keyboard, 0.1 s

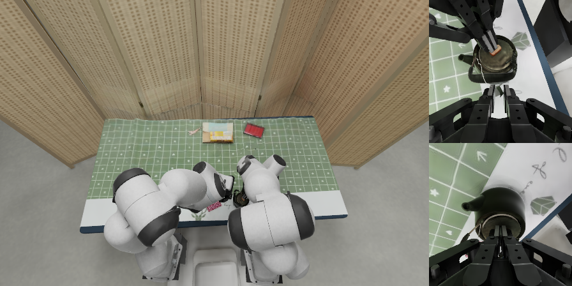R 170 1172 338, -37 90 -23, 51 -1 -86, 2. L 83 1162 339, 45 89 -11, -23 0 -97, 12. Camera 1261, 0 87 49, 100 0 0

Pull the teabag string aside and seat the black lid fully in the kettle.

R> x2 L> a1 r1 s1 x12
